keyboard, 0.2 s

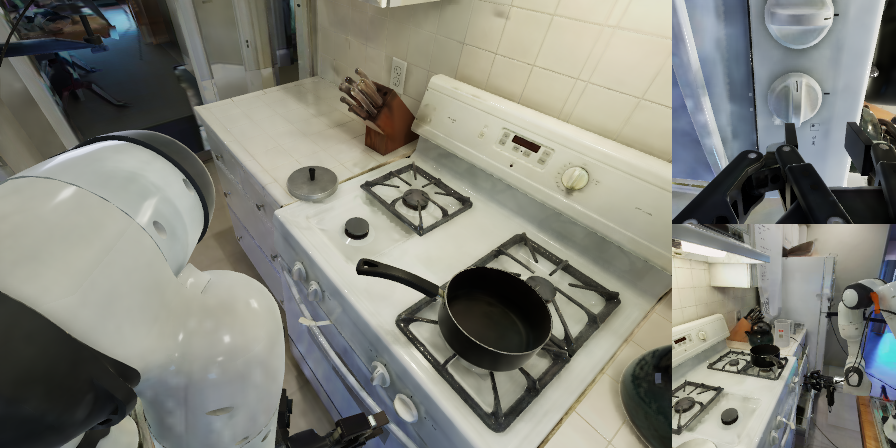R 77 680 179, 90 18 40, 14 -98 12, 40. Camera 634, 0 70 72, 100 0 0

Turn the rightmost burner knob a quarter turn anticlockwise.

> x1
